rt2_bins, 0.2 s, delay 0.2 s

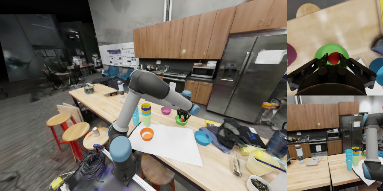R 598 -233 40, 0 0 -100, -36 -93 0, 39. Camera -202 -306 678, 75 49 -44, 52 -85 -5

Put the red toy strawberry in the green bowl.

0 128 128 128 129 129 128 90
